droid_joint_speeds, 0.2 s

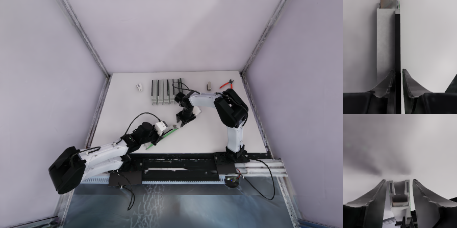R joints 39 114 74 -50 -6 100, 247 -38 25, -7 7 -99, -87 -49 3, 37. L joints -51 57 13 4 7 6, 154 93 55, 40 -68 -62, -86 -51 0, 7. Camera -145 29 852, 49 -1 -87, -7 -100 -3

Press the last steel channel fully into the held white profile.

[0.00, -0.01, 0.00, 0.00, 0.01, 0.00, 0.59, 0.00, 0.00, 0.00, 0.00, 0.00, 0.00, 1.00]
